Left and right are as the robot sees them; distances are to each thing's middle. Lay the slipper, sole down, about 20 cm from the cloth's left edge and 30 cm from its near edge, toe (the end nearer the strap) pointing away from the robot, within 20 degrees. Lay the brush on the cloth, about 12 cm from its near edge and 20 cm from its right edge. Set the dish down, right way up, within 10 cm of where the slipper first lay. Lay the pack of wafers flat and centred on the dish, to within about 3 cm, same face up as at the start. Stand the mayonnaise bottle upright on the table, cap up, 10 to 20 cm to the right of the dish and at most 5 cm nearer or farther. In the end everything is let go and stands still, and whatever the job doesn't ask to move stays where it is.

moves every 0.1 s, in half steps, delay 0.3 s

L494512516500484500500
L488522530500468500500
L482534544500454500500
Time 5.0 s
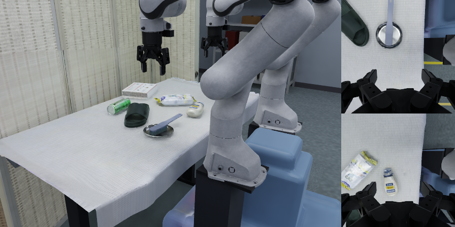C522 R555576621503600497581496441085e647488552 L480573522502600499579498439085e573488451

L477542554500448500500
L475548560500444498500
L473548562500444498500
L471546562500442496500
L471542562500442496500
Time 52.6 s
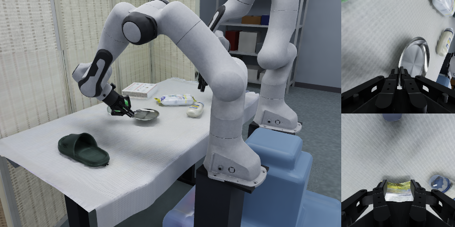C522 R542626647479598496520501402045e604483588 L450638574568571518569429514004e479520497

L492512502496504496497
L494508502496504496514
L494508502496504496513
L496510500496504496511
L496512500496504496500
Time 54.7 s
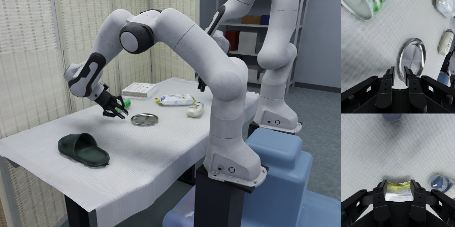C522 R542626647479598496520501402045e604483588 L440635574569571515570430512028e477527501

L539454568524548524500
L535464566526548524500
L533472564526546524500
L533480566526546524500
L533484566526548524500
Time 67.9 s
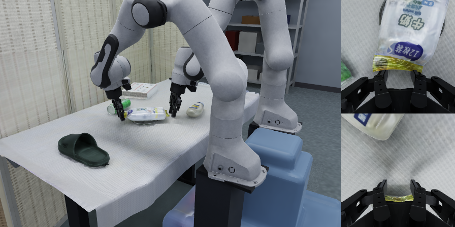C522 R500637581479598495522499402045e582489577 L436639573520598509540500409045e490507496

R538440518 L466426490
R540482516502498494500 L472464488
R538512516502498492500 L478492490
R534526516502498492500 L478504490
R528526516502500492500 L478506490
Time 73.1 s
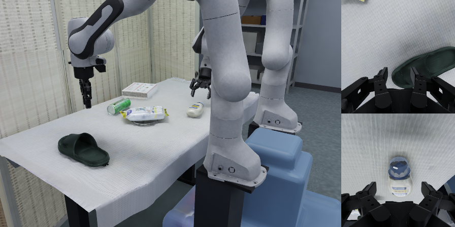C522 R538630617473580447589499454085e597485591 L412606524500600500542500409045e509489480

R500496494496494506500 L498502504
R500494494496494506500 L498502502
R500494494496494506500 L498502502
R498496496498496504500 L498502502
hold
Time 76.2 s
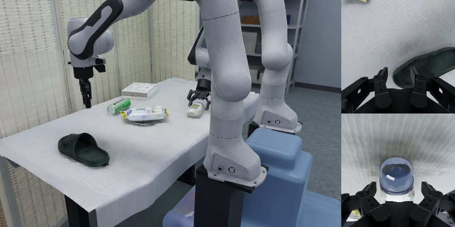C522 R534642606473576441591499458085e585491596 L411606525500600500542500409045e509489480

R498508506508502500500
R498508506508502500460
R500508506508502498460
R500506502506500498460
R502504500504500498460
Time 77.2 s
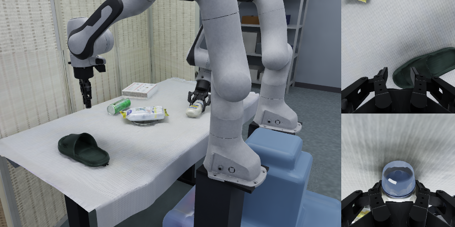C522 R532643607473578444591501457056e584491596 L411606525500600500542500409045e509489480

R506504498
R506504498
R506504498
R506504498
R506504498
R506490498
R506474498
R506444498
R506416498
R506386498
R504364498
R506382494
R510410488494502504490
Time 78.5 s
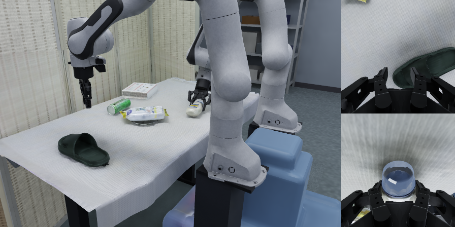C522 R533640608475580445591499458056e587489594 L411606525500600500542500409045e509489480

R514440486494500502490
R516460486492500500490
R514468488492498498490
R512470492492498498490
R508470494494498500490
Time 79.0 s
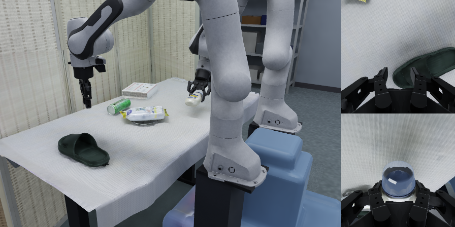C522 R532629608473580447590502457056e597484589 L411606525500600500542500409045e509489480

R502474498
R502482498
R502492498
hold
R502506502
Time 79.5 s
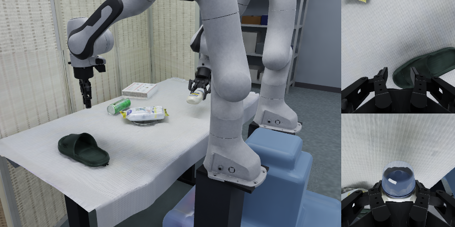C522 R533625607474579444591500458056e600483587 L411606525500600500542500409045e509489480

R502506502
R500506504
R498506504
R498506502
R498506502
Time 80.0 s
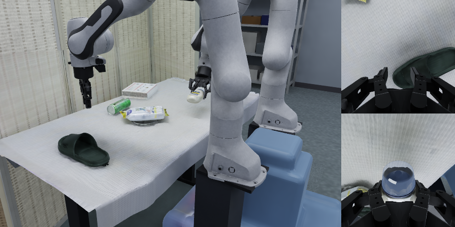C522 R534625607473578444590500457056e601483587 L411606525500600500542500409045e509489480

R496506500
R496506500
R496504502
R496502502
R496502504
R496500504
R496500504
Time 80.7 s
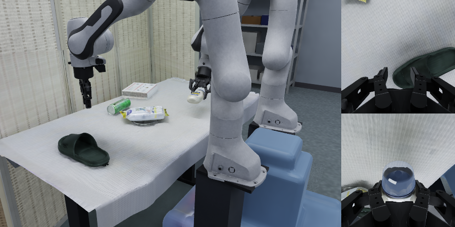C522 R534625607474578444591499457056e601483587 L411606525500600500542500409045e509489480

R496500504
hold
hold
hold
hold
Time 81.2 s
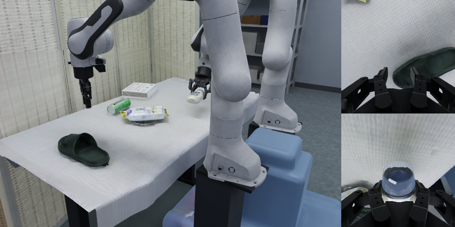C522 R533625607474578444591500458056e600483587 L411606525500600500542500409045e509489480

hold
R492476500514500494490
R486454502530500488490
R478430504544500484490
R472410500552500485490
R470404494554502487490
R474410492554502487490
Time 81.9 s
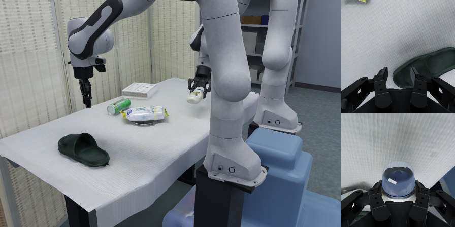C522 R532623609480584450592499460056e603482584 L411606525500600500542500409045e509489480

R474426494554504487490
R470440498554504487490
R458456504554504487490
R448466509554504487490
R432476515554502489490
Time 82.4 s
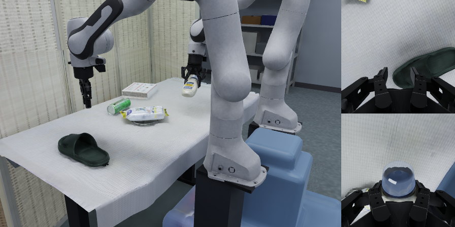C522 R525608609492598479593500463056e613480575 L411606525500600500542500409045e509489480

R418486517552502489490
R410494517550502489490
R404502515548502487490
R404504515548502485490
R402504515548504483490
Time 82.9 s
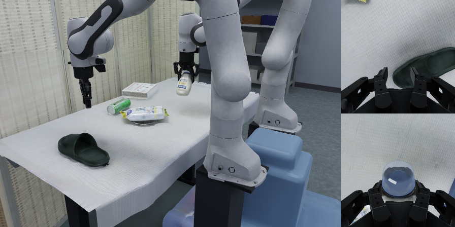C522 R517603610501599511594503465056e611480571 L411606525500600500542500409045e509489480

R404510515548504485490
R406516511548502485490
R414530507550502485490
R420544503550502483490
R428556501550500485490
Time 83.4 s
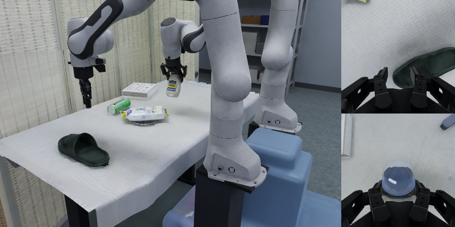C522 R502604613511590541595503468056e595484577 L411606525500600500542500409045e509489480

R436562501548500487490
R450552501538500490490
R462546504528502494490
R472534506520502498490
R478524508516502500490
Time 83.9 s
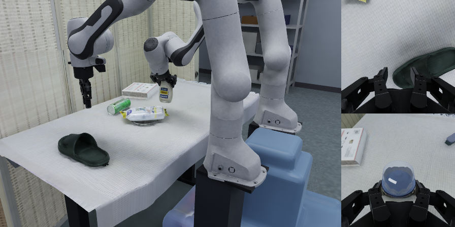C522 R491613614520571567595501470056e574494583 L411606525500600500542500409045e509489480

R482516506512500500490
R486510502512500502490
R488508500510500502490
R490508498510500502490
R490508500510500502490
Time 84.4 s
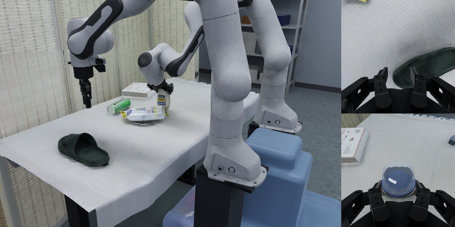C522 R489620614523567571595500469056e565501584 L411606525500600500542500409045e509489480

R490506500510500502490
R490506500508498502490
R492502500508498502490
R492496500508498504490
R492494500508498504490
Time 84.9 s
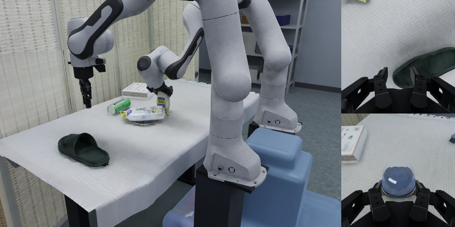C522 R489623614523567571595500469056e563503584 L411606525500600500542500409045e509489480

R492494500508500504490
R492494498508498504490
R492494498508498504490
R492496498506498502490
R496496498
hold
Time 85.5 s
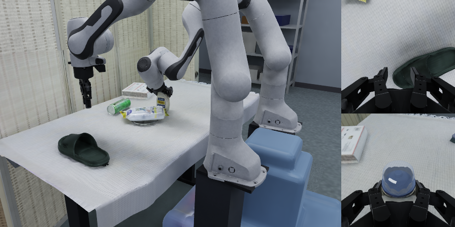C522 R488624615522565572595501469056e563503584 L411606525500600500542500409045e509489480

hold
hold
hold
hold
hold
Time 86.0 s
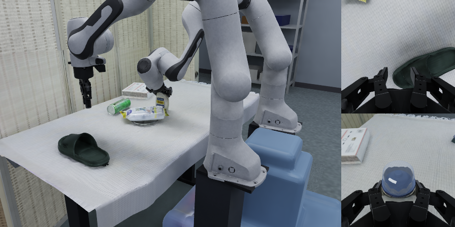C522 R488623614521564573595502470056e562503582 L411606525500600500542500409045e509489480

hold
R500500498500500500529
R500500498500500500529
R500500498500500500529
R500502498500500500522
R500504496498500500514
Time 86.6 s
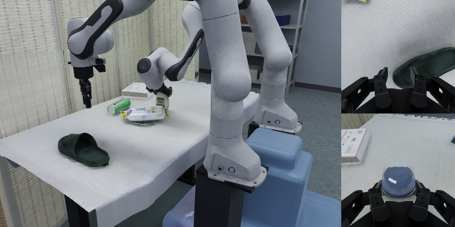C522 R488623615522564574595502470062e562503582 L411606525500600500542500409045e509489480

R502504496498500500505
R502506496
R502504496
R502504496
R502504498
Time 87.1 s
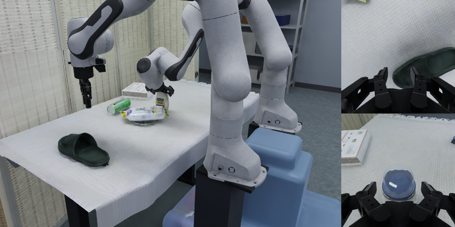C522 R487623614522564574595502470084e562503582 L411606525500600500542500409045e509489480

R502504498
R504504498
R502504500
R502504500
hold
R498492488
R494482478
R485452444
R475422414
R469394392
R465378380
R477406414
R488440454
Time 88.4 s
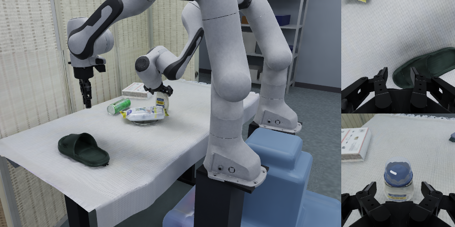C522 R485619607521565573595503470084e562503580 L411606525500600500542500409045e509489480

R500472490
R506490508500504494500
R504496510
R500496504
hold
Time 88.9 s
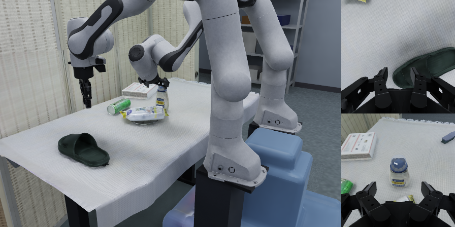C522 R481606593520565574595504471084e564501575 L411606525500600500542500409045e509489480

R498500494
R498500494
R498502496
R498502496
R498502496
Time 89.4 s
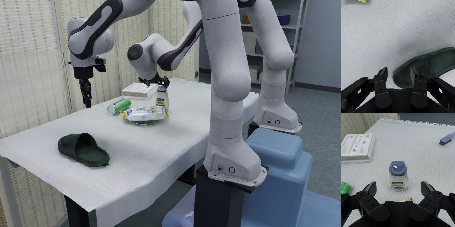C522 R482605595522564573595502469084e564501575 L411606525500600500542500409045e509489480

hold
hold
hold
hold
hold
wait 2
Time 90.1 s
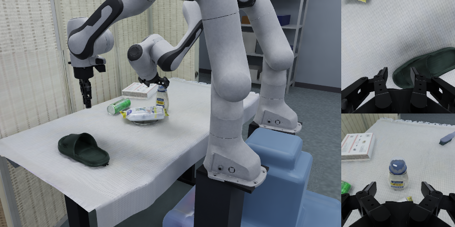C522 R481606594522564573595502469084e564501574 L411606525500600500542500409045e509489480

hold
hold
hold
hold
hold
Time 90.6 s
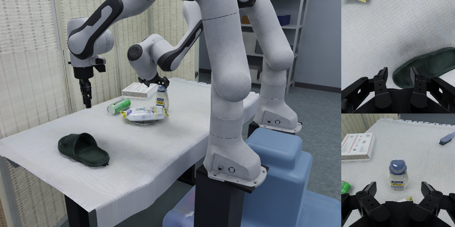C522 R481606594522564573595502469084e564501574 L411606525500600500542500409045e509489480

hold
hold
hold
hold
hold
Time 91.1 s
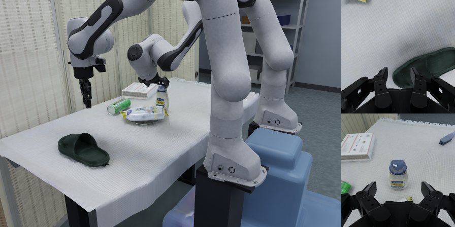C522 R481606594522564573595502469084e564501574 L411606525500600500542500409045e509489480

done
